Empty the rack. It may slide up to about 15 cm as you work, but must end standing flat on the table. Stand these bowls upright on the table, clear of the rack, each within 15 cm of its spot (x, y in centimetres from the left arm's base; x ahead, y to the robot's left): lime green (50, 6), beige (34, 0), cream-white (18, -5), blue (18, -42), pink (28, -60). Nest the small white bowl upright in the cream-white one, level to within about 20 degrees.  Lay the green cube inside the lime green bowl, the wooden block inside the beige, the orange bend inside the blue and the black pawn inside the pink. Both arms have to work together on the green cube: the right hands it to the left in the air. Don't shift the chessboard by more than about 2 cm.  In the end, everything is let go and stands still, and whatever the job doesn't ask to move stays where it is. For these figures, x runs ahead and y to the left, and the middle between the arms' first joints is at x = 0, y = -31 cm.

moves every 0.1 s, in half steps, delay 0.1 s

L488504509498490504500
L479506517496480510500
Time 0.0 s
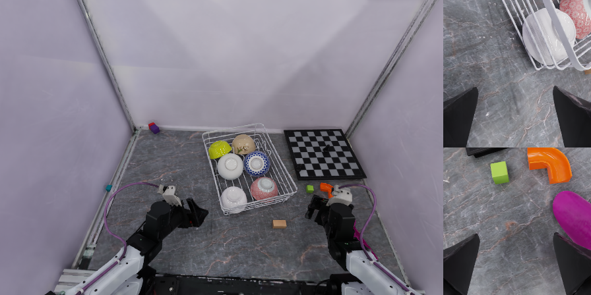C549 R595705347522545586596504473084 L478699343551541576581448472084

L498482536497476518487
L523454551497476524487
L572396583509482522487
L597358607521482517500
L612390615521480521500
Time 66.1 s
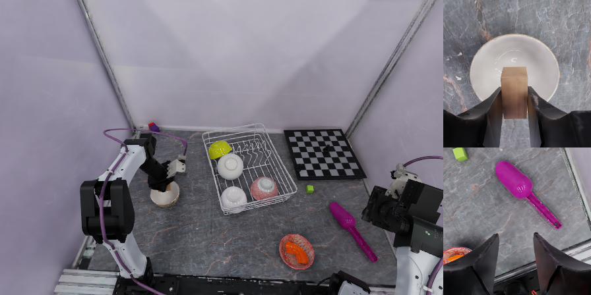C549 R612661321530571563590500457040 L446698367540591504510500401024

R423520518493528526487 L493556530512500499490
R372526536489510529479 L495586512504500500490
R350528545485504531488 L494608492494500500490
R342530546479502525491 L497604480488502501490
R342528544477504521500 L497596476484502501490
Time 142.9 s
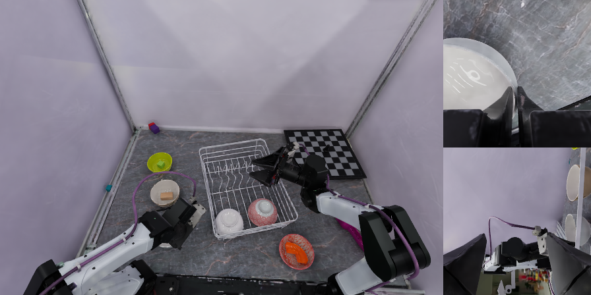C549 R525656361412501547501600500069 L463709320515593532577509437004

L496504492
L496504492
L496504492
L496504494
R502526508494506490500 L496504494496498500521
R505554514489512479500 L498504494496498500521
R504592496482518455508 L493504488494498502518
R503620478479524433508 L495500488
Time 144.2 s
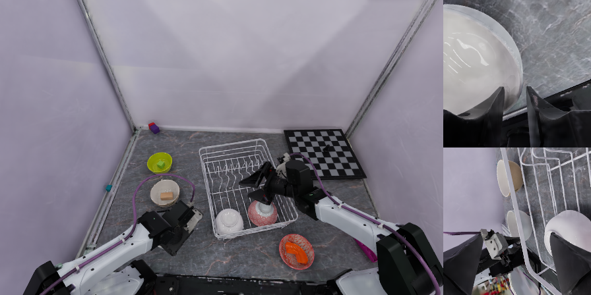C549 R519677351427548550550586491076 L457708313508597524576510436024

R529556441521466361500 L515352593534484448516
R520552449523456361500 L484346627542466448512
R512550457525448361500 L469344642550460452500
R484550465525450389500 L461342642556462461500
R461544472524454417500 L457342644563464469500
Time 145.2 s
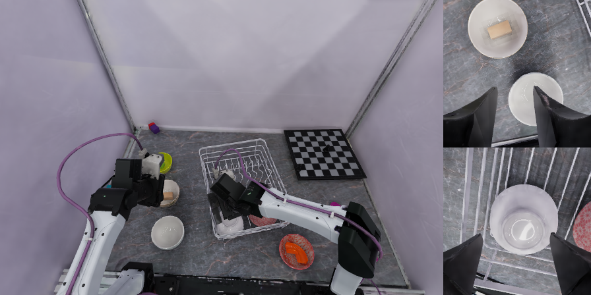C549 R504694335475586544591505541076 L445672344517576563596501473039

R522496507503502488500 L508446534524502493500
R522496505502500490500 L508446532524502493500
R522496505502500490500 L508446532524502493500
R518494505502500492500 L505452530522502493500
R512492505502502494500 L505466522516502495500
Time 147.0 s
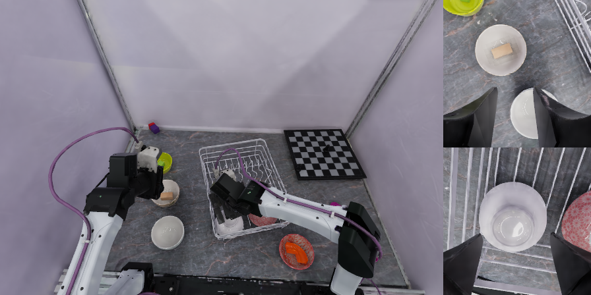C549 R506694335480587545591499541076 L446665349520567571596500472039

L500506498
L500506498
L500506498
L500506498
L500504498
L500506498
R494500502502500504500 L500506498
R490500504 L500504498
R484514507 L500504498
R482530507 L500504498
R488542505500500500500 L500504498
R496546500498500498500 L500504498
R506540496 L500504498
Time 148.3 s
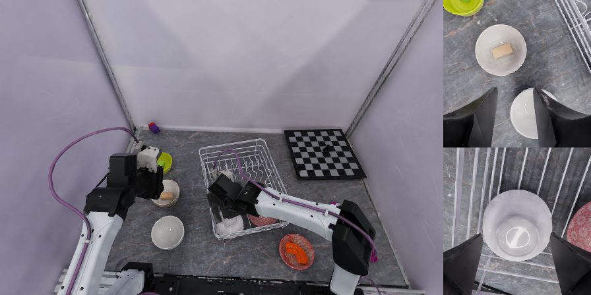C549 R504697337479586546591500541076 L446665349520567571596500472039

R512536491496500494500 L500504498
R512528491496500496500 L500504498
R510522492 L500504498
R510518494
R510518492
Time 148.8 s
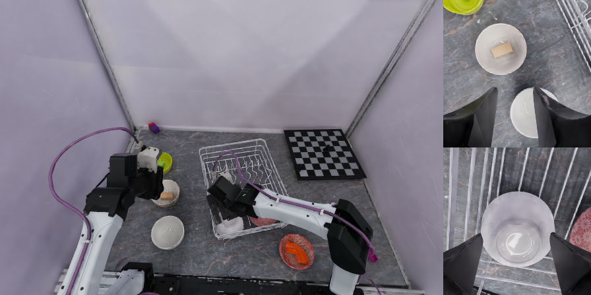C549 R504699337479587546591500541076 L446665349520568571596501472039

R510518492
R510516492
R506508494
R502502498
R498498498
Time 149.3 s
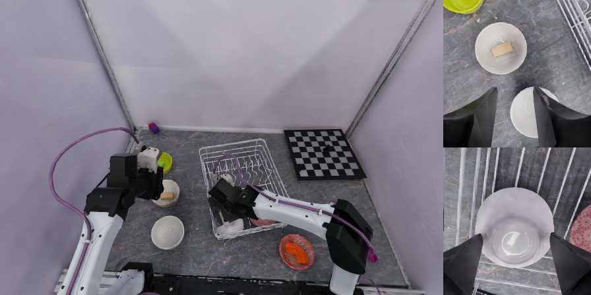C549 R505702336481588544591499541076 L446665349520568570596501472039

hold
R498498498
R498498498500500500465
R498498500500500500465
R500498500500500500475
R502502498500500498485
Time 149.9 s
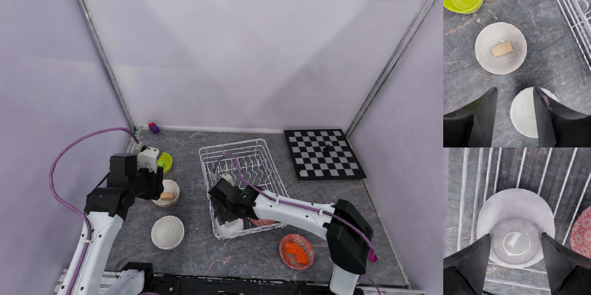C549 R505702336480587545591499541058 L446665349520568570596501472039

R502502500500500498485
R502500500500500498485
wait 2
R504502500
R504502500
R508500498498500496490
R510500494496500492490
R512488497496498490490
R514478499493496488490
R528456505491498486490
R540434508489498485490
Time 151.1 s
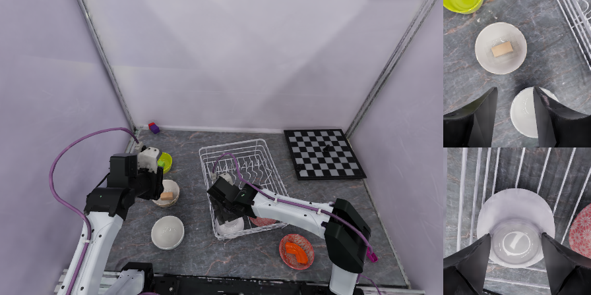C549 R505701336483589543591497541058 L446665349520568570596501472039

R528396509490500492490
R514370509492502500490
R451338524500508544490
R400320543506516586490
R414340550500528616490 L520492501499502484500
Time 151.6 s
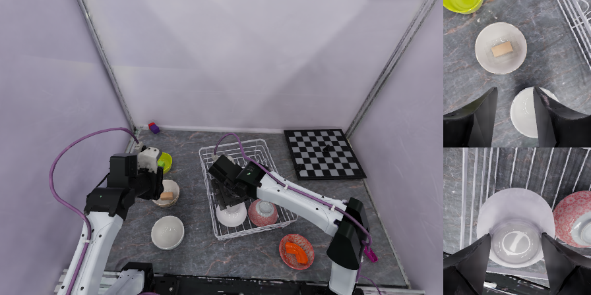C549 R505681341480589542592503539058 L446665349520568570596501472039

R441346553495538636490 L540486502501504470500
R478348549493538647490 L568464507499506438512
R494338544497534652490 L591442512498506410512
R492334540503520652490 L593424521493504390517
R490334535509508650490 L594410529488504380510
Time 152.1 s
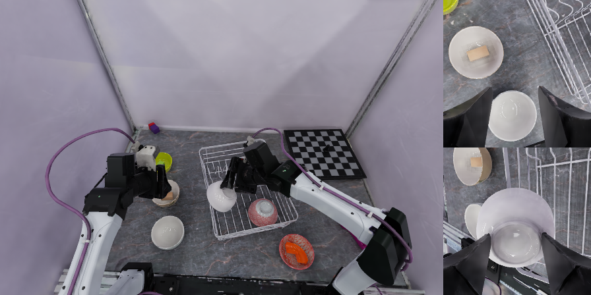C549 R504670349447572545583555511058 L452664348532565569594482473051

R493340526513494642490 L592408532480510379507
R503340518519484635490 L592404530474516379500
R511368515520480617490 L591406526466526386500
R521396515519480603490 L587410522461534390500
R519432517516482575490 L581422528457534406500
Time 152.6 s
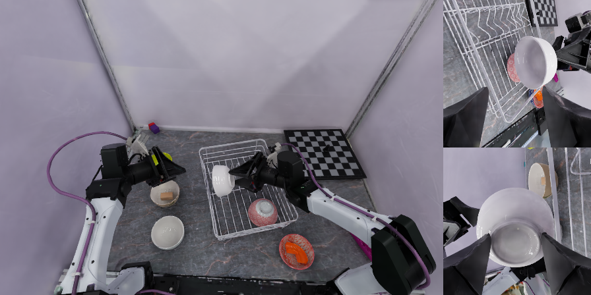C549 R509663357420531551534594495058 L467653354567540563562424482060

R517470519509486552490 L576436532458532420500
R506464506512486533490 L585456526467528444500
R498440492519488525490 L597476517478524463500
R495426484525488521490 L588488496487522479500
R495432484525490517490 L571492487493518488500
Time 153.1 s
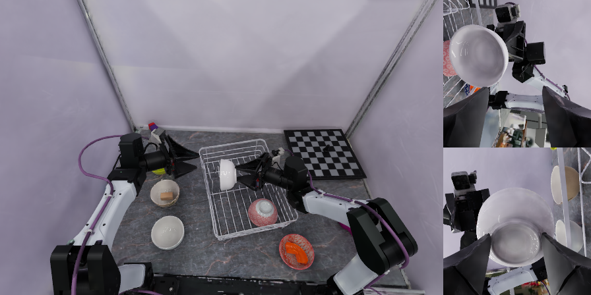C549 R513665363414512550508599490058 L484647360588519543520402501060

R497440486523492515490 L538496494498510494500
R497444486521492513490 L518498501
R499450488519494511490 L506500506
R500458492516496509490 L504502506
R500466494514498507490 L504502506
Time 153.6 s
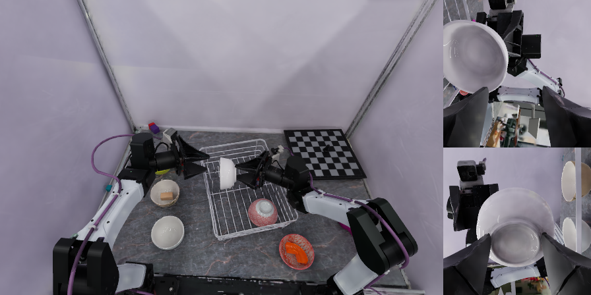C549 R512661361412506547504600494058 L490646358591516537517401502060

R502472496510500504490 L504502504
R502482498506502502490 L504502502
R502490500
hold
R500506506
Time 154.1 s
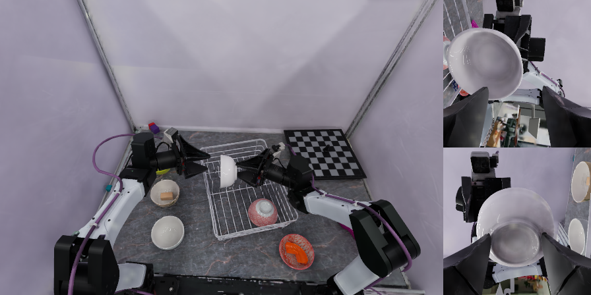C549 R512656360411500546501600500058 L491646359592516537516401501060

R500508504
R500508504
R500508504
R500508504
R500508504
R500508504
R500506504
R500506504
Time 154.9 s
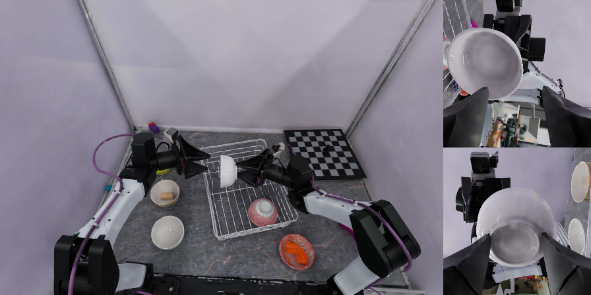C549 R512656360411501546501600500058 L491646359592516537516401501060

R500504502
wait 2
L502494506502498498500
L505488512504494496500
L525492513504494496500
L543498514502494496500
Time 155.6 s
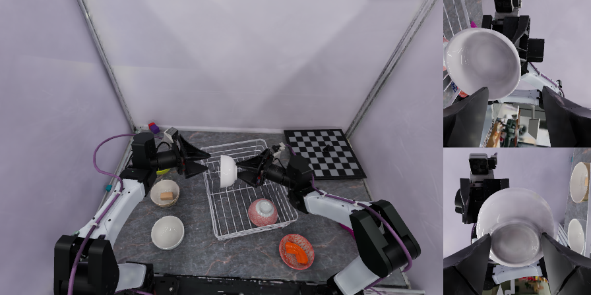C549 R513656361412502547501600499058 L492646359591515538516401501060

L562502505502500496492
L568506501500502498492
L552502499500502498490
L534498500502502498495
L512492505502498498460
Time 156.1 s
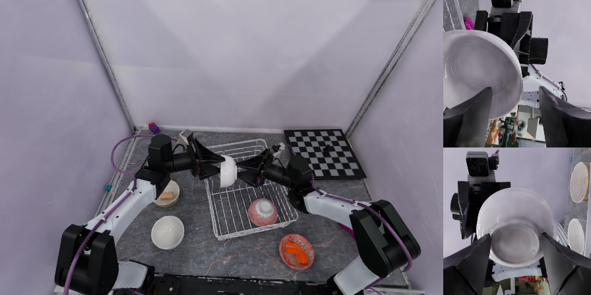C549 R513656361412502547501600499058 L504648358593515534515401502050

L502490506504498498460
L500490506504498498462
L500492504504498498488
L500494504500498500494
L500496502498498500494
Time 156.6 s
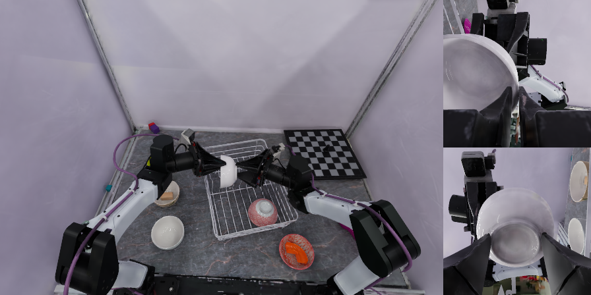C549 R513657361411502546501600498058 L505648358593514535515401499007

L498496502496498500494
hold
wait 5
L500496500
L500496500
L500496500
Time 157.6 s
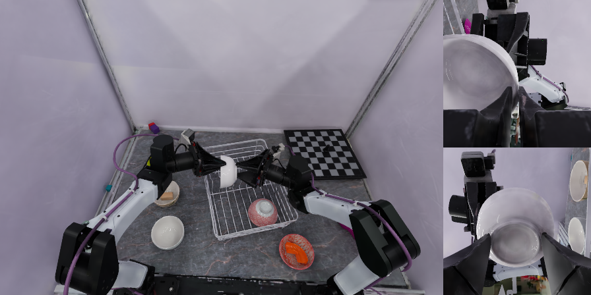C549 R512657361411502546501600497058 L505648358593514535515401500006

L500496500
L500496500
L500496500
L500496500
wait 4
R500498500504500500516
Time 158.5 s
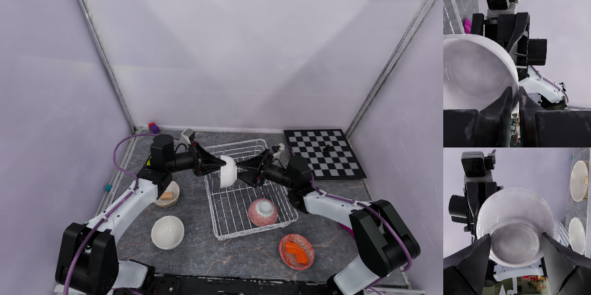C549 R512657361411502546501600497058 L505648358593515535516401500006

R500498500504500500516
R502500492502494500514 L500498496502502498500
R501512486484490501500 L502494494514506499500
R529528489478492495500 L487508487516510505500
R556542491478496491500 L475522479514514509500
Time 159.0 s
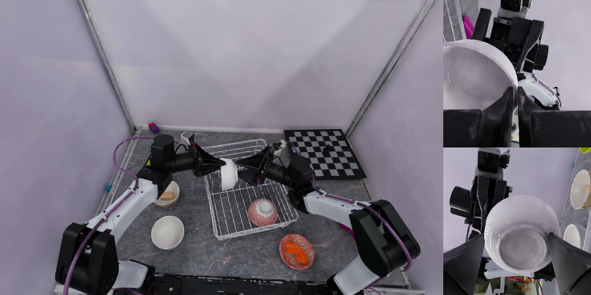C549 R513654360411497546502599510073 L504649358592517536515402509004

R602572493478514469492 L442558467515508529497
R631600486479530449492 L412588456518500547497
R646596453487536429480 L398598427527502567497
R649592429494538414485 L397604401532508581497
R650588413493534402478 L401608391535518596497
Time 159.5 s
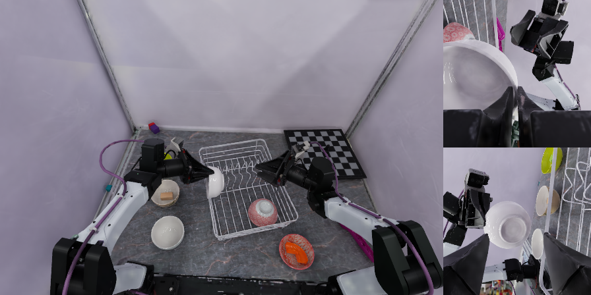C549 R531660362419508558521596517062 L494656355587531538530405509004

R652594406489532394487 L397612393535524606497
R656600406481526389491 L391608407536534616497
R660594404474522383500 L388592417538542622497
R660572404470514381500 L390576423538554626497
R655560398466506380500 L388568427536562630497
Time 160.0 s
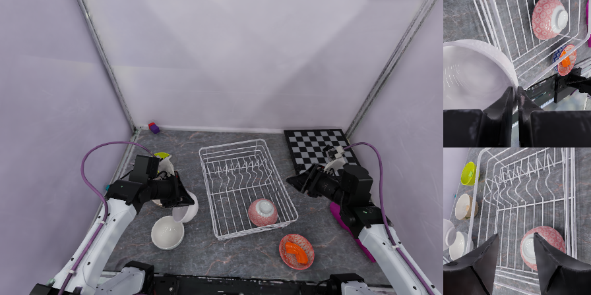C549 R561662351452537580580555523040 L475673335557572538581442488004

R638550407459502396500 L396562429534568626497
R624542414456502410500 L405558435530574623497
R587534432459504442500 L435554441525574597497
R555532445462506468500 L459560444516570575497
R524540451465506490500 L466550464509548554497
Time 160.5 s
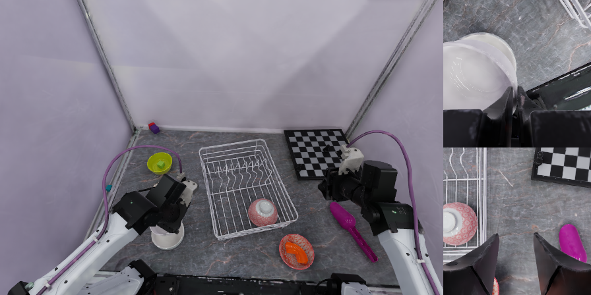C549 R584661345484557581598499520040 L465681320522591536584502445004

R508540456468508502500 L471536485506532536497
R500538458472508507500 L472520503507516524497
R496534460475510511500 L474516509505512520497
R496532462475510511500 L478518505503512518497
R494532462475510513500 L478518505503512516497
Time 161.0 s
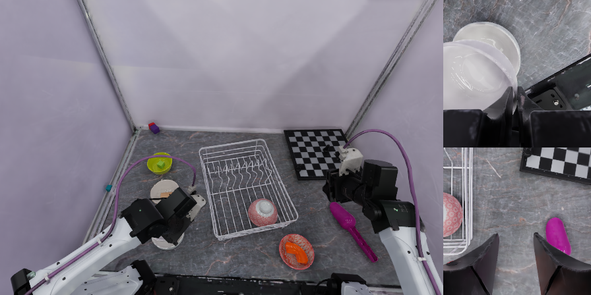C549 R587662344488561578597492521040 L464684316515592535575513435004

R494530464477510513500 L480518505503512516497
R494526468479508513500 L482516505503510514497
R495522472483506511500 L490508504502508510497
R497516480486504507500 L496502504502506504497
R495512486492502504500
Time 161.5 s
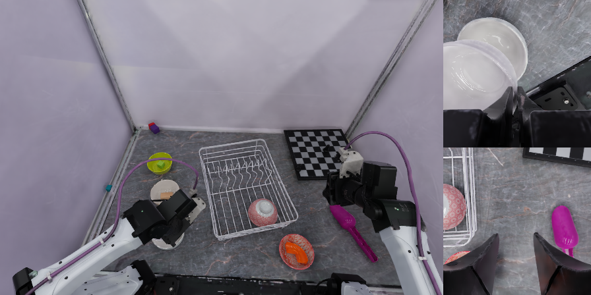C549 R587665341489566574598497517040 L461686317511593535571518432004

R496506492
hold
hold
hold
hold
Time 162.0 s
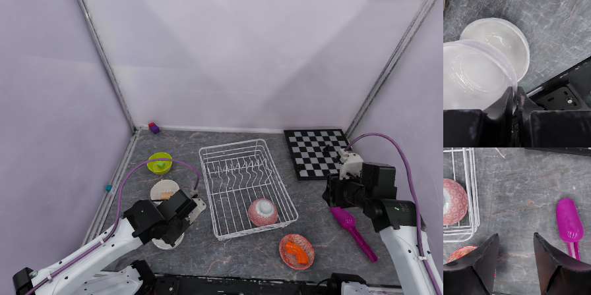C549 R587666339489569572599500516040 L461686317510593535569519431004

L508500508504498496497
L515502513506498492497
L519520517508498492497
L519534517508500490497
L511554511506498494497
L504560506504498496497
L500554504502498496497
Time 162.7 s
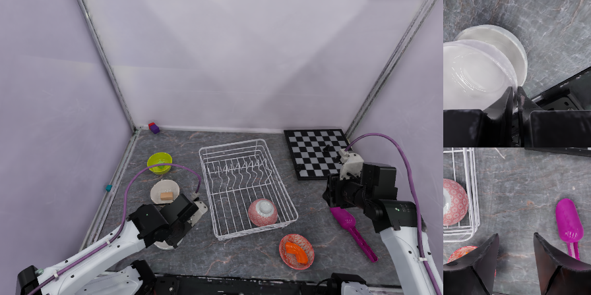C549 R587665339489568572599500516040 L462694318511593536570519431004

L500544504502498498497
L500526506
L502516504502500496497
L502506504502500496514
L500502502500498498514
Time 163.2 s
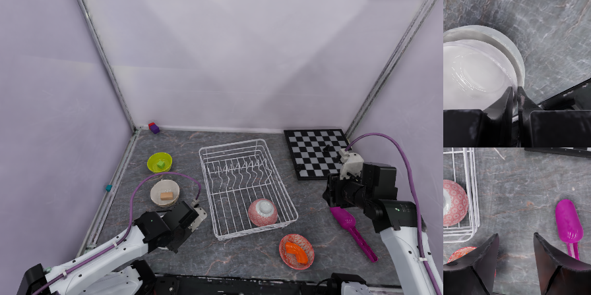C549 R587665339489568572599500516040 L461702317510593535569519431004

L492500494496498502512
L483502485492496504500
L479484473492492506507
L472466463490490508507
L509436482500486496513
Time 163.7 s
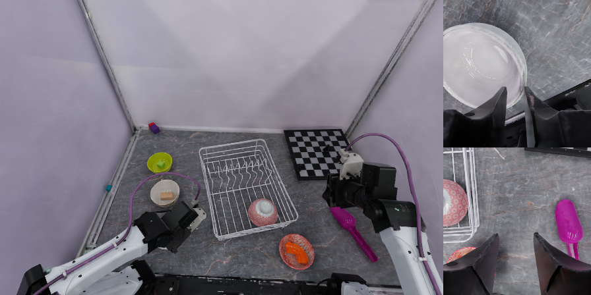C549 R587666339489568572599499516040 L459702316508593535570520431021

L552408505509486482508
L600404529511486477527
L624418540505486482523
L642432547501486486532
L653440555499486486517
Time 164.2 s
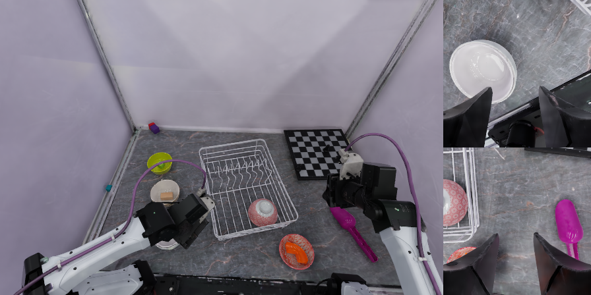C549 R587666339489568572599499516040 L469688319514590541573518435052

L669444564505484478512
L680440571510484467500
L682466571509484470500
L677492565505486474500
L671510562503486476500
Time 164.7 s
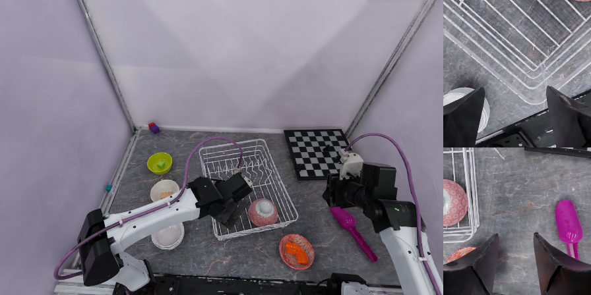C549 R587666339489568572599499516040 L503681333518589543578514439069

L671514560501486478500
L675510564505488474500
L681508567507490470500
L636522547505492476500
L591534528501494484500
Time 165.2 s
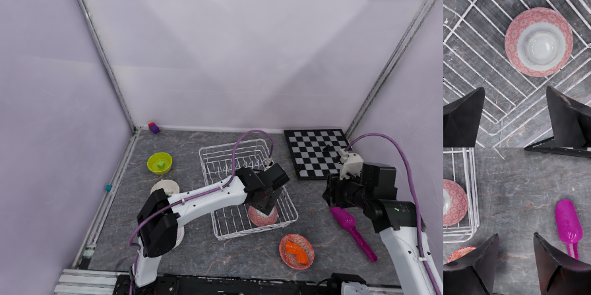C549 R587666339489568572599499516040 L534688346523586546582508444069

L544526506500496492500
L528508501500496492500
L524494499500498492500
L522490497500498492500
L520490497500498492500
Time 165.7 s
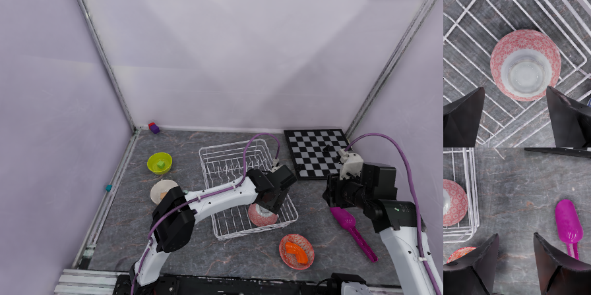C549 R587666339489568572599499516040 L539693348524586546583506445069

L520490497500498492500
L520492495500498492500
L518492497500498492500
L516492497
L510496498
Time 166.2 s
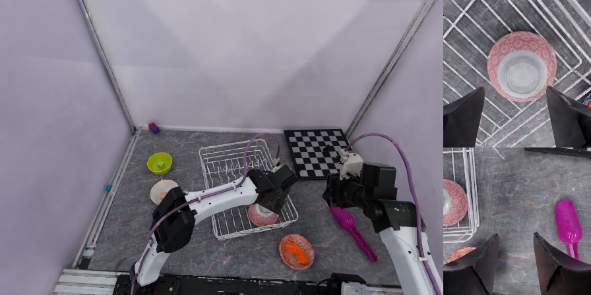C549 R587666339489568572599499516040 L540693348525585546584505446069

L504500500
hold
L500504498
L500504498
L498502498
L498502498
hold
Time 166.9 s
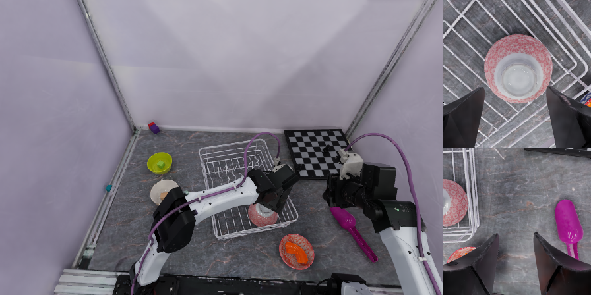C549 R587666339489568572599499516040 L542692348526584547584503446069

hold
L502502502502500500500
L506502504
L512510505504500498500
L518518505506500496500
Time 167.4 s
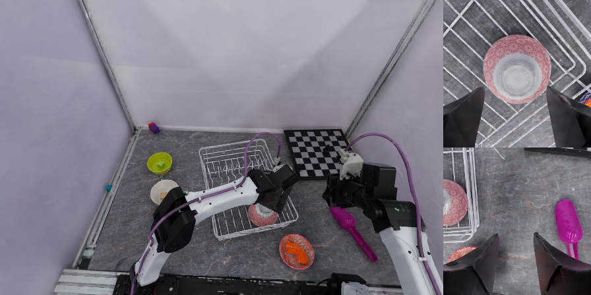C549 R587666339489568572599499516040 L542692348527584546584503446069

L514528503504500498500
L506540502
L492550498500500506500
L484554497498500510500
L484540497498500510500
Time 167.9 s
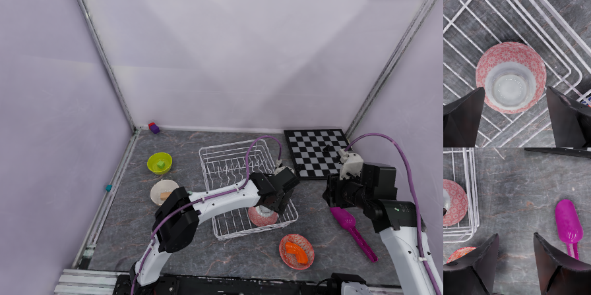C549 R587666339489568572599499516040 L545695349530583548584501446069

L486528499500500508500
L488520499500500506500
L488518499500500506500
L486518499500500506500
L486518499500500506500
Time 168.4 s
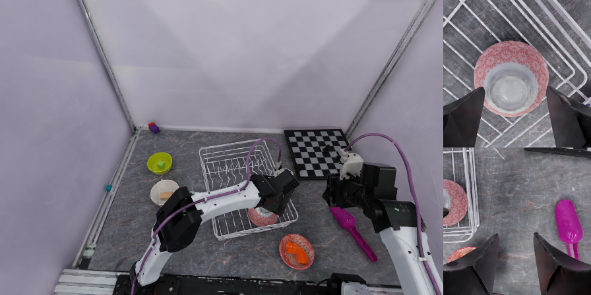C549 R587666339489568572599499516040 L545698349529584547584502446069

L488516499500500506500
L492506500
L496500502
L496498502
L496500502
